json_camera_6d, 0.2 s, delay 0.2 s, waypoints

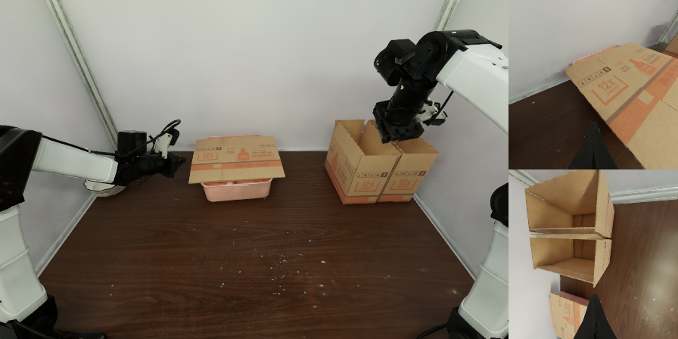R 333 -76 580, 19 45 87, 11 87 -48, 0. L -243 -31 779, 50 -15 85, 84 34 -43, 0. Camera 582, 0 -77 -64
{"right": {"position": [0.333, -0.076, 0.580], "rotation": [0.975, -0.190, -0.113, 0.113, 0.870, -0.479], "gripper": 0.000}, "left": {"position": [-0.243, -0.031, 0.779], "rotation": [0.228, -0.928, -0.294, 0.836, 0.342, -0.430], "gripper": 0.000}}

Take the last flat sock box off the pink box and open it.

{"right": {"position": [0.283, -0.103, 0.597], "rotation": [0.933, -0.355, 0.062, 0.348, 0.841, -0.414], "gripper": 0.000}, "left": {"position": [-0.245, -0.033, 0.819], "rotation": [0.181, -0.927, -0.329, 0.869, 0.307, -0.388], "gripper": 0.000}}
